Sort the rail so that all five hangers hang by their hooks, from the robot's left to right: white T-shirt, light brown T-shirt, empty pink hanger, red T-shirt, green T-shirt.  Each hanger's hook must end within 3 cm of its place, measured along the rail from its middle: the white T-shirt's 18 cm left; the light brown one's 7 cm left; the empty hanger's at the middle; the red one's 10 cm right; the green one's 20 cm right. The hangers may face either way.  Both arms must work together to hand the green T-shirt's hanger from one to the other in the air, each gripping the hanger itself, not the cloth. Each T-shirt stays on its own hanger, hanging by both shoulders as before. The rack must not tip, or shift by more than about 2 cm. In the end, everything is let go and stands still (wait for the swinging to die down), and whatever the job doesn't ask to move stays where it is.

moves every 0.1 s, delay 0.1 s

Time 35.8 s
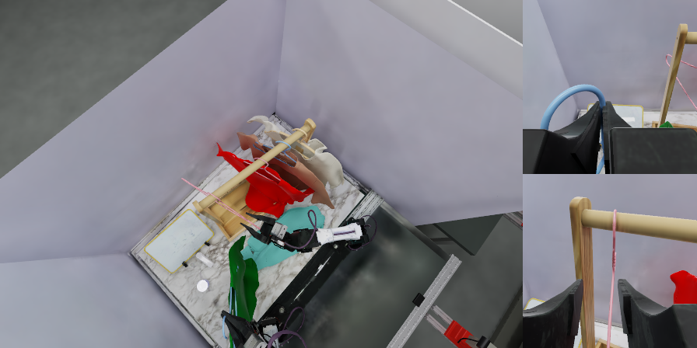C574 R481735278416465542546496589037 L470710204422482560560509580004

R440516541 L473482462503478505496
R455507533 L485481461504483505496
R470501526 L493481464504487505496
R485500519 L500480470505492506496
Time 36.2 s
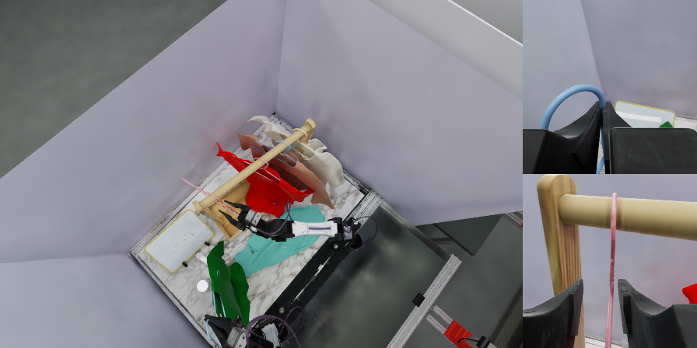C574 R461741289418463542547495588037 L459711200412484544543511590004

R492498515498502498500 L503481473504494505496
R497501514498502497500 L506483476504496505496
R497505514498503496500 L507483477504497505496
R498509514497504495500 L507485477503497505496
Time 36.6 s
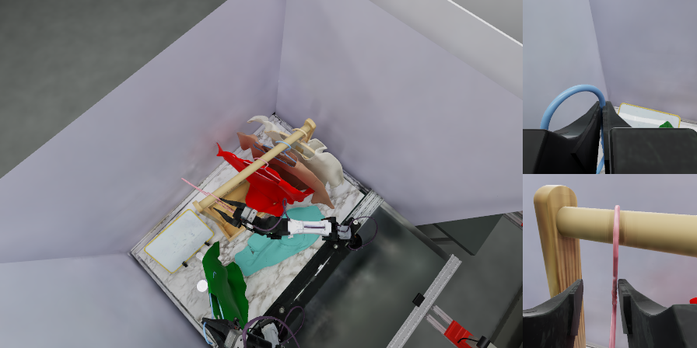C574 R457739290418460541546496589037 L458710199411483541540510591004

R499509514497504496500 L507485477503497505496
R500508514497504496500 L507485478503497505496
R501507514497504496500 L507486481504497504496
R501507514498504496500 L505489486504498503496
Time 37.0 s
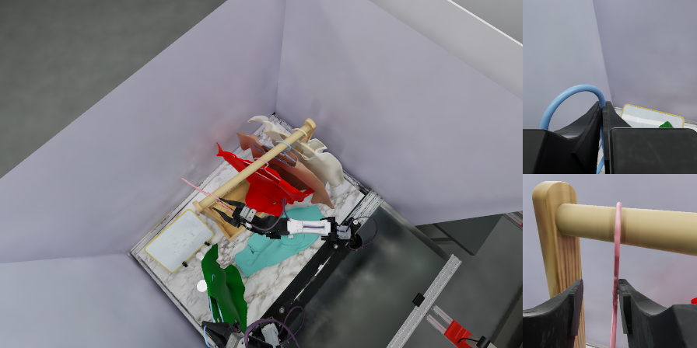C574 R457740290417461540545496589037 L458708196410481540538511592004

R502506513498504497500 L502493494502499502496
R501505509498503498500 L499499503
R501503504498502499500 L498503508
L497505509
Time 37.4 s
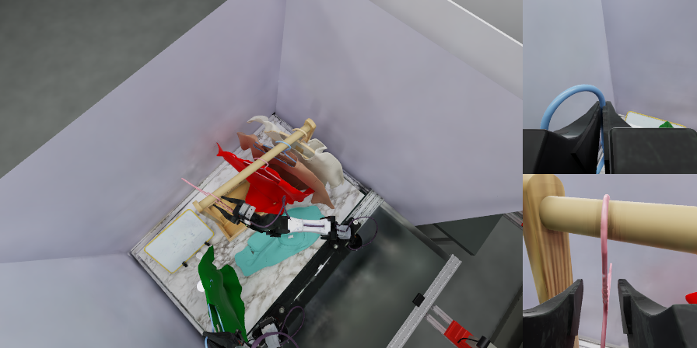C574 R457741293417464543547496588037 L460705191410476537536508593004

L497505508
L498504507
R501498499 L499503506
R500498499 L499503504
